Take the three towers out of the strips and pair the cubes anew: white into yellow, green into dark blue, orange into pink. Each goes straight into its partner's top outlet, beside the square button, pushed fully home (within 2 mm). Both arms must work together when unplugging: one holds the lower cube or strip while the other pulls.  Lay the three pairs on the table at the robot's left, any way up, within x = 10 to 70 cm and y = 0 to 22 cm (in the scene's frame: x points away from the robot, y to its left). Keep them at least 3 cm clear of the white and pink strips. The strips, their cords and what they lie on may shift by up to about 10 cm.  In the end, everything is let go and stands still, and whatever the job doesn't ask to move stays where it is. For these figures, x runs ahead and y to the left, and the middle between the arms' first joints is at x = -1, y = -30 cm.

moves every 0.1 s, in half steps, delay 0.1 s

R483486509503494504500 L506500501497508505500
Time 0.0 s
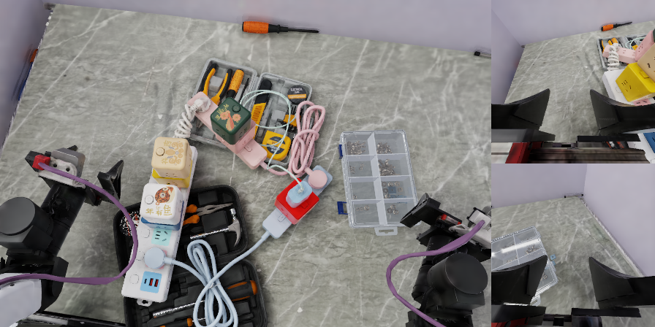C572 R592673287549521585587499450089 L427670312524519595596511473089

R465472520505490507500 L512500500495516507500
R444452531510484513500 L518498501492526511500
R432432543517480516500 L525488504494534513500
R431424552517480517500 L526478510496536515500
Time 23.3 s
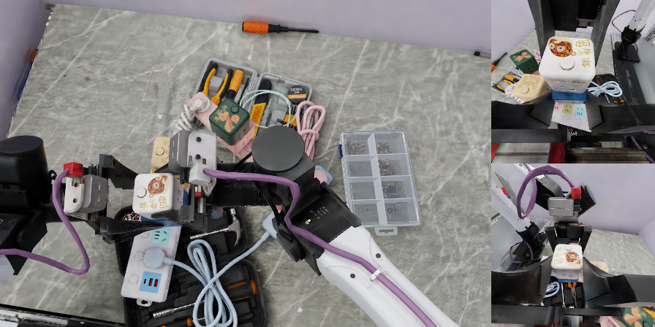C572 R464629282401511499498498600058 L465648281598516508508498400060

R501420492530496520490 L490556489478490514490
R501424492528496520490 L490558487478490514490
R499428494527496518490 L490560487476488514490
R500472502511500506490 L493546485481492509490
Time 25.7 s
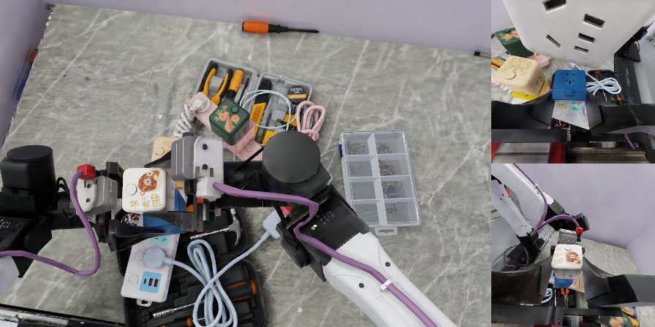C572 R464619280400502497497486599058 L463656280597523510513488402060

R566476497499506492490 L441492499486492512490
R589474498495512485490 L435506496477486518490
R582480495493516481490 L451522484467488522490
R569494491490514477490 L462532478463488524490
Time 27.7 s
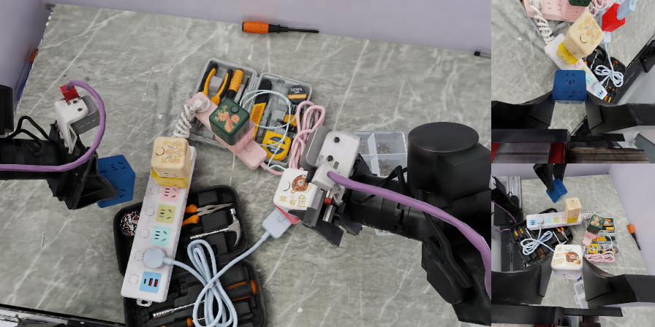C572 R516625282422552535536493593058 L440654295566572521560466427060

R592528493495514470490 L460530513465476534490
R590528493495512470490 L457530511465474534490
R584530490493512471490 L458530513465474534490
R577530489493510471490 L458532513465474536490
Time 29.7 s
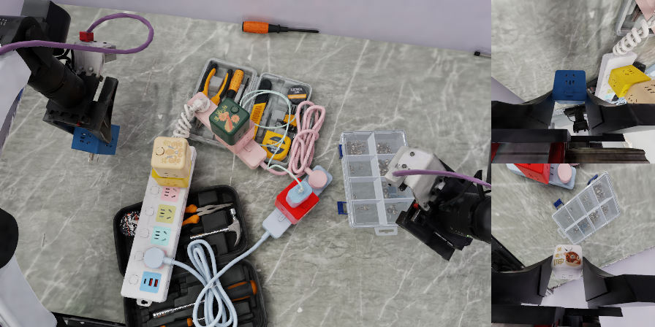C572 R571653278477593530555487582058 L426666320515599502596486475060

R561568450465498481490 L462532480475486530490
R570576444460498480490 L459534486473484533490
R558564448463498484490 L463530484474488529490
R558566448463498484490 L462540480472490529490
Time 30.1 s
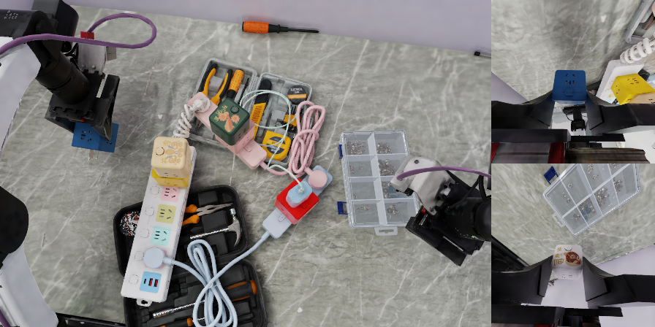C572 R580661275486597520556491582058 L425670322508600498598491481060

R558566448463496484490 L464548476470490527490
R564574443461498482490 L462556476468490529490
R556582448465498485490 L466560475470492527490
R541578455472496488490 L469554471473496523490
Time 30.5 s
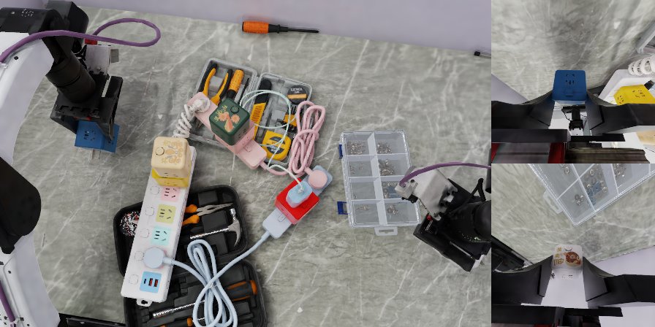C572 R588670271493599509557497582058 L423676324504600492599495486060

R528568463476494492490 L471544468477498520490
R518546471483494495490 L473528470481500519490
R512542476486496498490 L473530470483500519490
R508538472486496500490 L473534470483500517490
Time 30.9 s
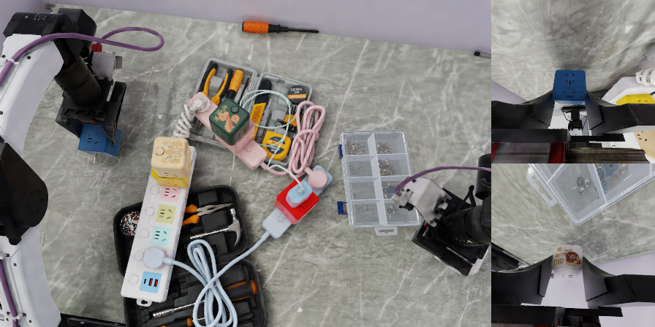C572 R591678269497600504556498583058 L423680323502599488599497487060

R507540470484498501490 L473536470483500517490
R505540469482498501490 L473538468481500517490
R505532469482498501490 L472536466481500517490
R503530467484498501490 L472532466481500517490
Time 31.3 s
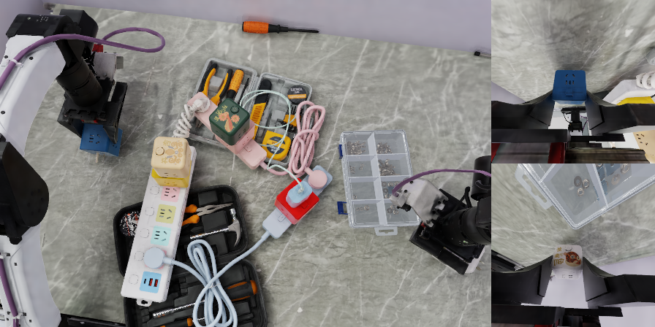C572 R592681270498600504556498583058 L423682324502599489599497487060

R502530465484498501490 L472528464481500517490
R502534465484498501490 L472524464481500517490
R502532465482498501490 L472524464481500517490
R503526467482498503490 L472524464481500517490
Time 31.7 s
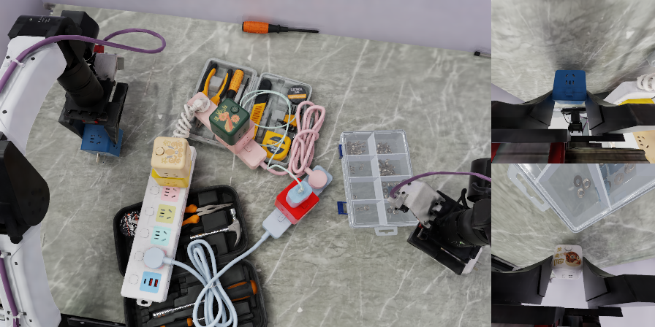C572 R592684270498600505556497583058 L423683324501599488599497487060

R502522465482498503490 L474522466482500515490
R500518464482498503490 L479512471486500512490
R500516464482496503490 L487502480491500508490
R500516462482496501490 L492498489495500505490
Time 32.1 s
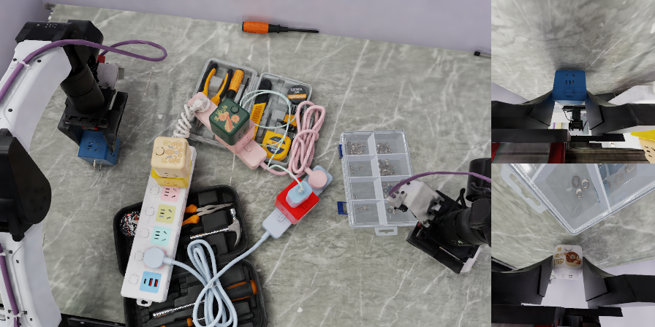C572 R592685270498600505556497583058 L420686321496598482599502488060

R500516462482496501490 L495498495
R500514465484498503490
R502508473488498502490
R501502482492500501490
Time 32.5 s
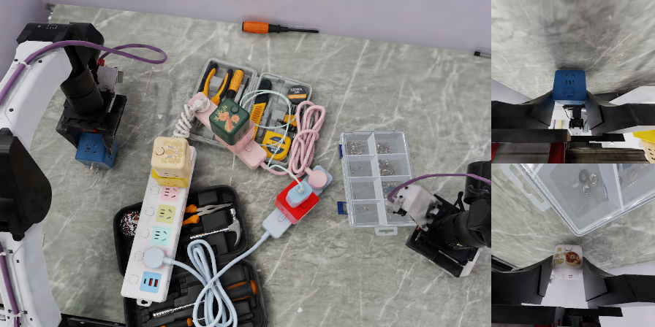C572 R592686268498600501555500583058 L420686319494598480599504487060

R498500490 L502498502
R497498494 L502498502
L503498504
hold
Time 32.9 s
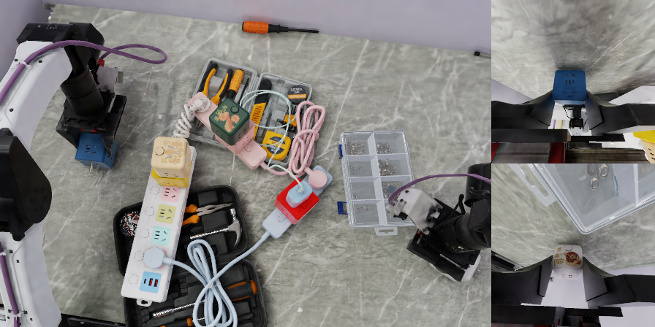C572 R592687266498600498555503583058 L420686319494598480599504487060

L501498504
L501498504
L501498504
L503498504
L501498504
L501498504
L501498504
L501498504
L501498504
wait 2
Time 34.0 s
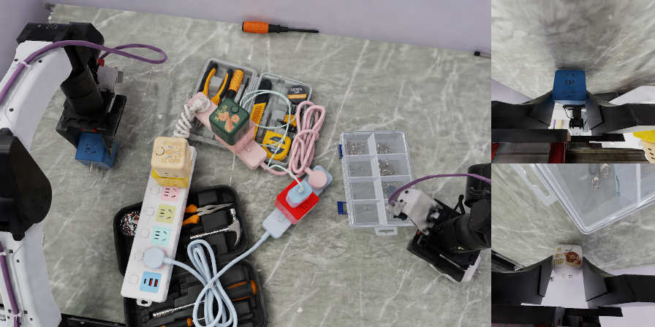C572 R592687266497600498555503583058 L420686319494598480599504487060

hold
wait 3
R500500502500500500519 L500500500500500500517
R500500502500500500519 L500500500500500500517
R500500502500500500517 L500500500500500500515
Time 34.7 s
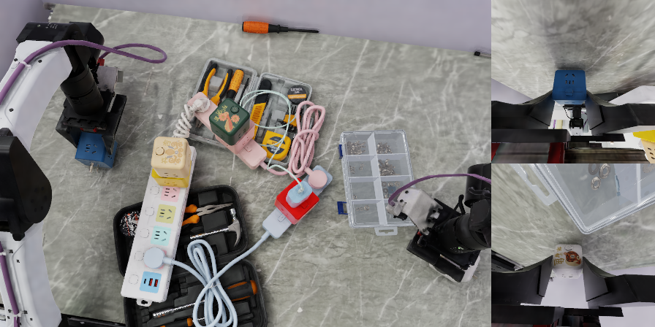C572 R592687266498600498555503583066 L420686320494598480599504487067

hold
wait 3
R500474502 L501476504504500499500
R500450502 L501454506506500499500
R493414507504500499500 L504422510513504494500
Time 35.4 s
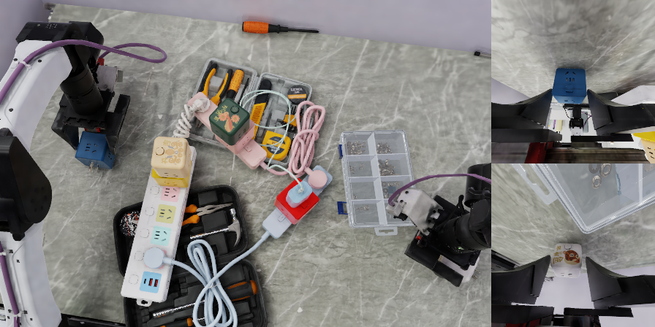C572 R592686265498600497555504583075 L420685320494598480599504487076

R486384516508498501500 L506400511516510489500
R465388522514498502500 L509410505516514483500
R441408524517494505500 L511420502517520479500
R423432523516494510500 L512436498515524477500
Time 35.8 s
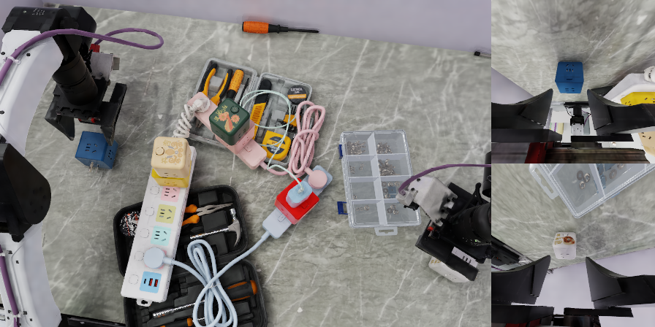C572 R591672269499600503555498584075 L421677322497599485599501485076

R437456514512496510500 L508452499513520482500
R437456524516498512500 L504466499512518484500
R434454531520500511500 L502472500510516484500
R422444541526498512500 L502474500510516484500
